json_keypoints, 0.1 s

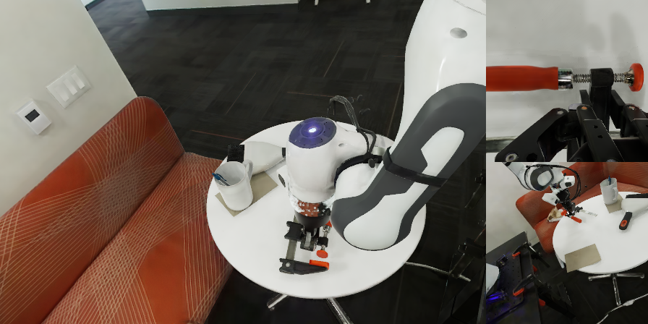R 511 234 51, 2 0 -100, -22 98 0, 24. Camera 362 531 699, 49 -49 -72, -82 -53 -20
{"arm": {"points": [508.2, 234.0, 170.8, 515.4, 213.1, 50.8, 505.8, 255.9, 50.8]}}

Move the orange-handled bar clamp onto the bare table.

{"arm": {"points": [520.2, 249.1, 152.3, 521.0, 239.1, 32.3, 517.2, 258.8, 32.3]}}
